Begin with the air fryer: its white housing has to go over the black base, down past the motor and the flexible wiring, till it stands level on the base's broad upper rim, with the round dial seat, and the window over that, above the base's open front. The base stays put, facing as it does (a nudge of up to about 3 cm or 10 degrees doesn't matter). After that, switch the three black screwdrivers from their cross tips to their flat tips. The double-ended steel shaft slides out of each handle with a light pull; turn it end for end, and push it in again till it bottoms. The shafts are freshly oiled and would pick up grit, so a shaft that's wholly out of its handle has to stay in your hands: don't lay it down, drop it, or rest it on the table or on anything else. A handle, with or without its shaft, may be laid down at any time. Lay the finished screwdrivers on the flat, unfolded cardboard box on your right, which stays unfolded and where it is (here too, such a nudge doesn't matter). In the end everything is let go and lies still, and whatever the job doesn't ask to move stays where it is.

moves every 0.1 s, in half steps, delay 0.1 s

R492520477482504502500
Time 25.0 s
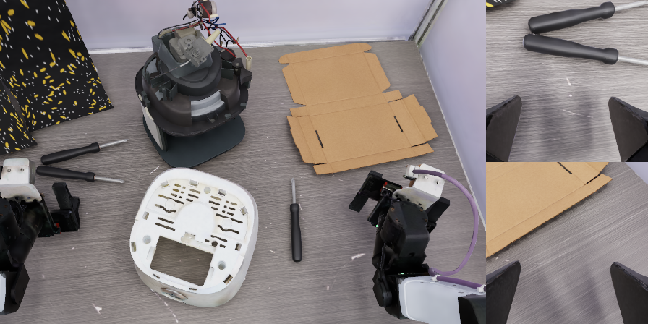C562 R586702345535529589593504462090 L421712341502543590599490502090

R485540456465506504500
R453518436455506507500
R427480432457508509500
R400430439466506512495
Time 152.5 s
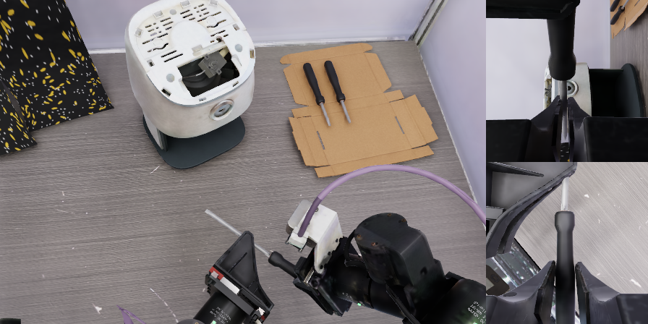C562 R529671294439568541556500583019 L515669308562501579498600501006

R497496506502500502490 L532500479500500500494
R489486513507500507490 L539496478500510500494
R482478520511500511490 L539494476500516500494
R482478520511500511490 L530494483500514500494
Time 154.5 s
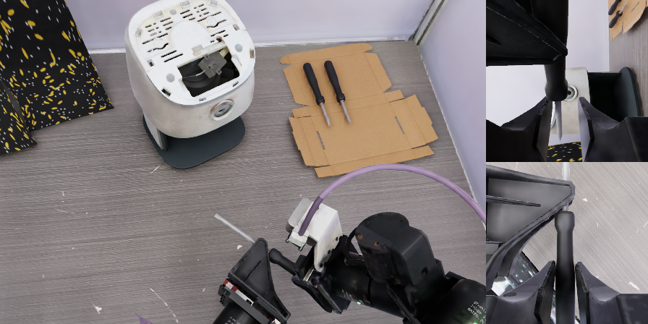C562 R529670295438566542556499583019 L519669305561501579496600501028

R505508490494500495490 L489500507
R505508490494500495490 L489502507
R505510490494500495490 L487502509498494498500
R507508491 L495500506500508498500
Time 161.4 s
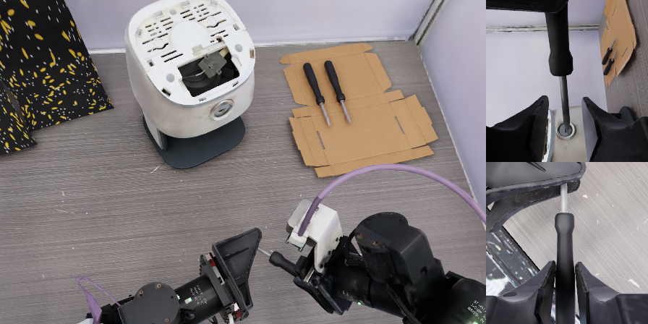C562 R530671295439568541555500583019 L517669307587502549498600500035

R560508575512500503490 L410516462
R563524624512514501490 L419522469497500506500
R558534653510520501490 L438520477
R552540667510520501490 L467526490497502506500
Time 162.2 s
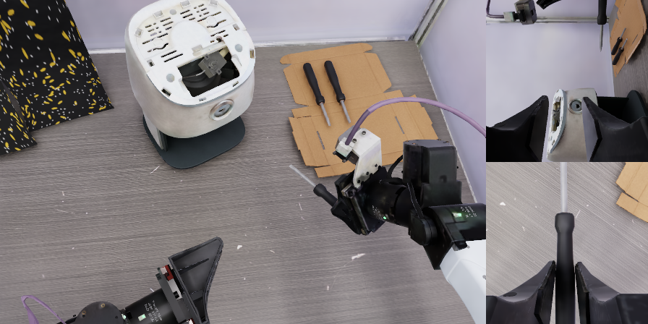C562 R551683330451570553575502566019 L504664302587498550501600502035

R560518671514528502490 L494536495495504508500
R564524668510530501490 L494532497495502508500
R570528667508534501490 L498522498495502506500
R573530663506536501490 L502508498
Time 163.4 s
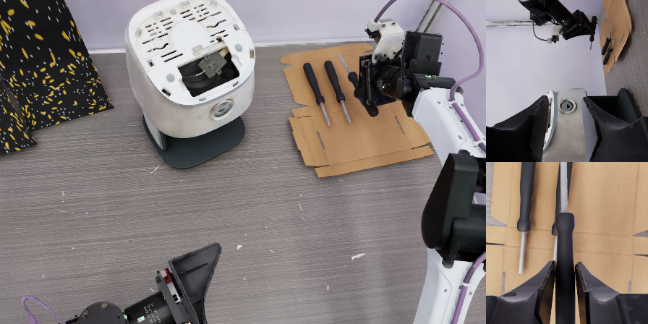C562 R577701405478567571595500530019 L503669301588503548497600500035

R529538551500514500490
R518546534500510500490
R515552530500508500490
R511556529500506498490
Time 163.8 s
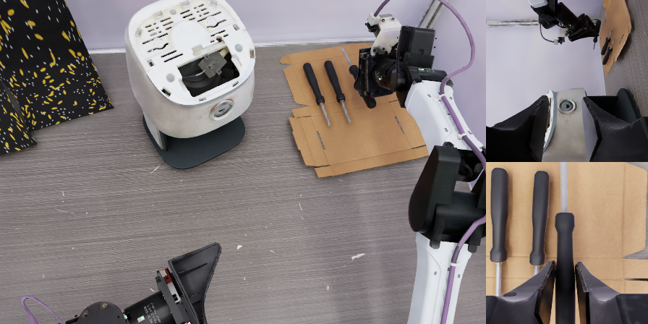C562 R580708414481567572597501525019 L503669301587503548497600500035

R509558531
R507546527
R504532523504504498490
R506512517
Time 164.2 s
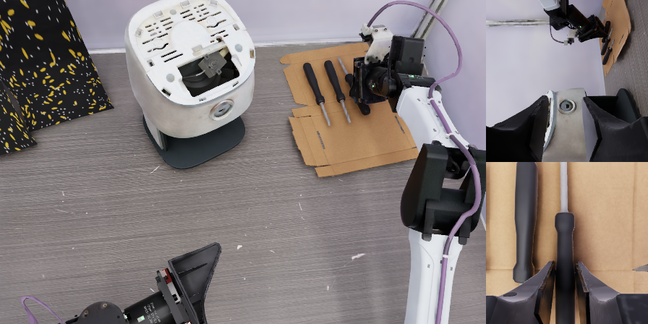C562 R580718417481568571597501524019 L503669301587503548497600499035

R505510509
R506510505
R506510503
R506510503
R506510503
R506510503
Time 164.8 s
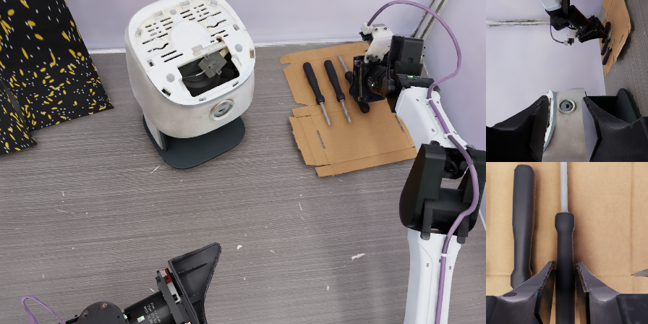C562 R581718418481567572597501524019 L503669301587503548497600499035

R504508500
R502508498
R500508496
R500508496
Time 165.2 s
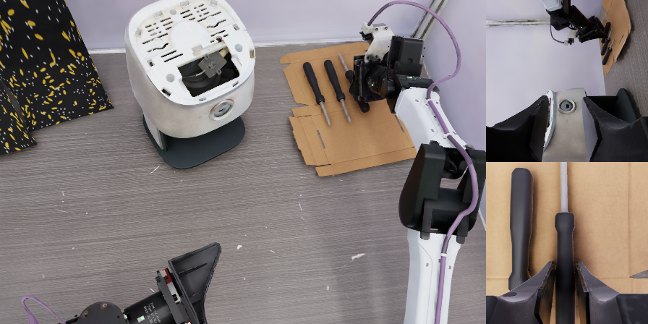C562 R581718419482566573597500523019 L503669301587503548497600499035

R502508496
R502508496
R500508496
R500508496
R500508496
R500508496
R500508496
R500506496
R500506496
R500506496
R500506496
R500506496
R500506496
R500506496
R500506496496500500516
R500506496498500500516
R500506496498500500515
R500506496
R498506496
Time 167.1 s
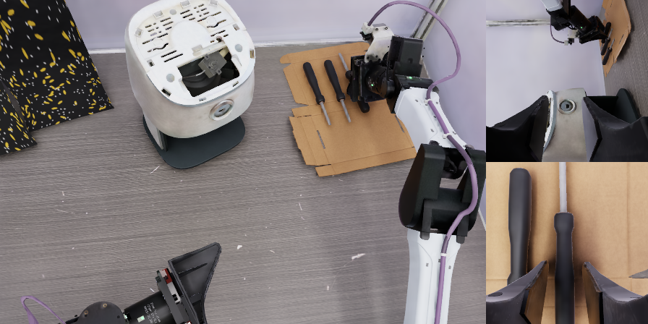C562 R581718419483566573597500523034 L503669301587503548497600499035

R498504496
R498506496
R499494488496498502500
R500482478492498501500
R501440468496500502500
R502400460
R491366453506500503519
R480332464520502504519
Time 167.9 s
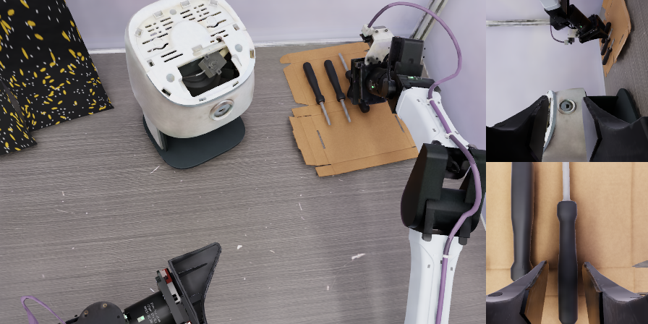C562 R581718415483570570597501523036 L503669301587503548497600499035

R465326474532500503534
R453324489542500505522
R454352501540498504522
R451384503532496503508
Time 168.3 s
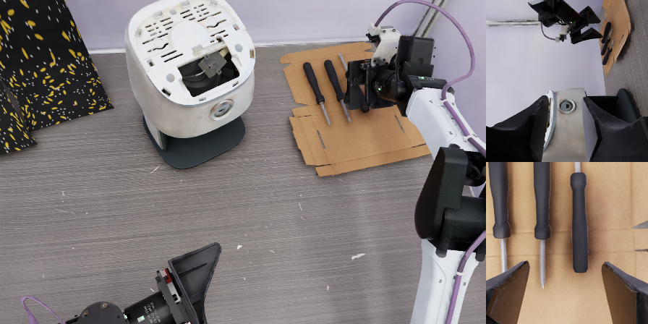C562 R580709406484571569598502521072 L503669301587503548497600499035

R466404514528496503505
R480414518524498503500
R490410521524498503500
R489406523526498503500
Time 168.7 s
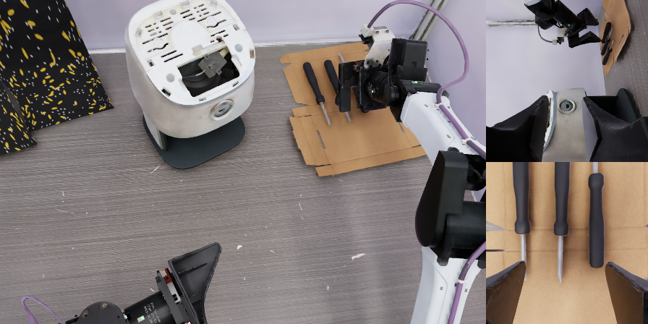C562 R575706403483569571597502522079 L503669301587503548497600499035

R489406523526498503500
R489406523526498503500
R490410521524498503500
R490426515520498502500
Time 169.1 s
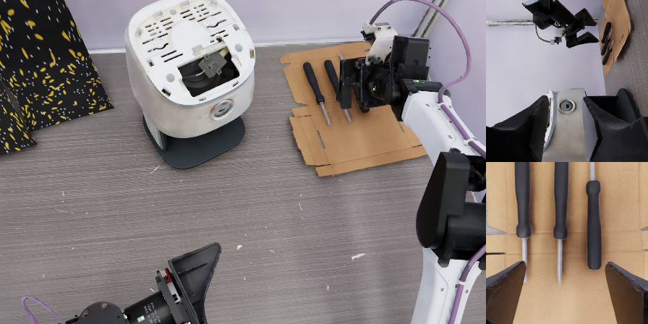C562 R575702405483566573598501522079 L503669301587503548497600499035

R493454509512498501500
R494488503
R494514497
R496522496494498501500
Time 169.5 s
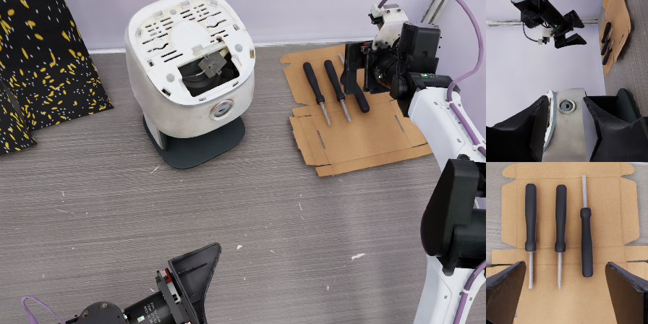C562 R574692407483558579598499522079 L503669301587503548497600499035

R496522496
R498522496
R498522496
R500520496
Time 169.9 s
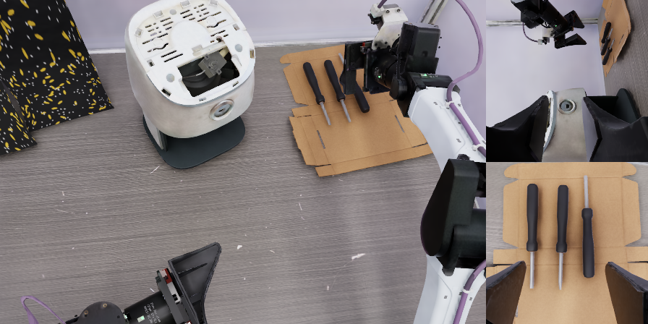C562 R574691407482558579597499523079 L503669301587503548497600499035

R500520496
R500520496
R500518498
R500512498
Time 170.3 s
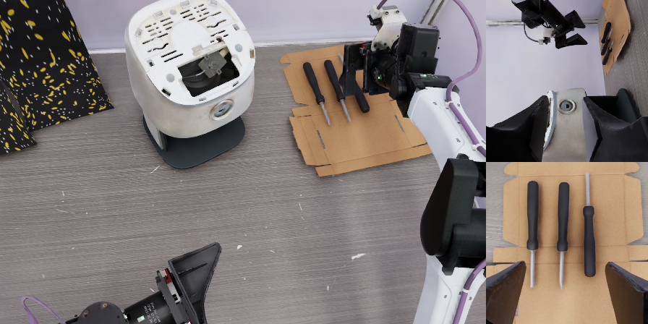C562 R574693407482559578597500523079 L503669301587503548497600499035

R500506500
hold
R502496502
R500496502
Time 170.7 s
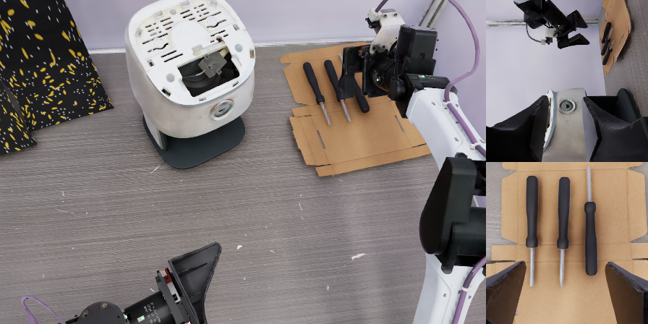C562 R574695406482561577597500523079 L503669301587503548497600500035

R500496502
R500496502
R502496502
R502496502
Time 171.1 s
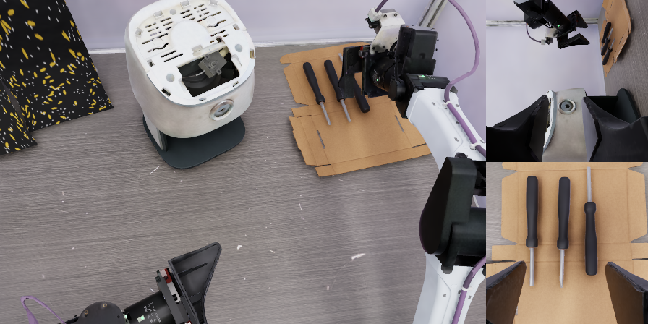C562 R574695406482561577597500523079 L503669301587503548497600500035

R502496502
R502496502
R502496502
R502496502
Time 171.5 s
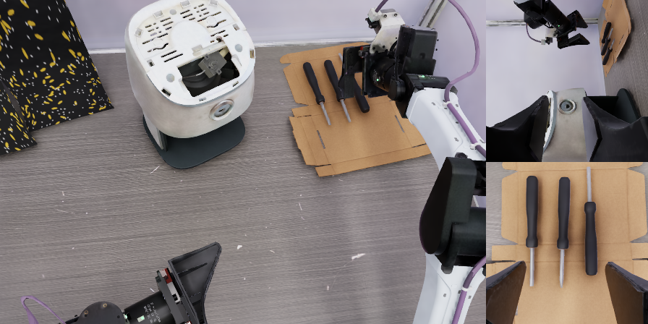C562 R574695406482561577597500523079 L503669301587503548497600500035

R500496502
R500496502
R500496502
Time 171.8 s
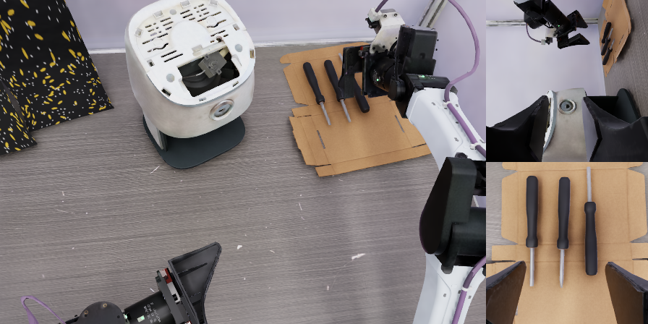C562 R574695406482561577597500523079 L503669301587503548497600500035

done
